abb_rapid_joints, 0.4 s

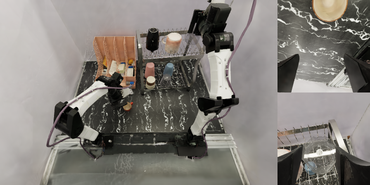R joints 5 108 144 -46 13 4, 494 -292 489, 98 -13 -16, -14 -99 -1, 63. L joints -27 87 69 -67 6 41, 229 191 121, 5 -14 -99, -94 -35 0, 88. Camera -125 11 849, 51 2 -86, 0 -100 -3
T_ROB_R: MoveAbsJ [5.4,108.1,143.6,-45.5,13.1,3.8], vmax, fine, tool0;
T_ROB_R: g_MoveTo 63.1;
T_ROB_L: MoveAbsJ [-27.0,87.1,69.3,-66.7,6.0,41.2], vmax, fine, tool0;
T_ROB_L: g_MoveTo 88.3;

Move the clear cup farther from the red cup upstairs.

T_ROB_R: MoveAbsJ [4.3,111.3,143.9,-47.8,12.4,4.0], vmax, fine, tool0;
T_ROB_R: g_MoveTo 22.3;
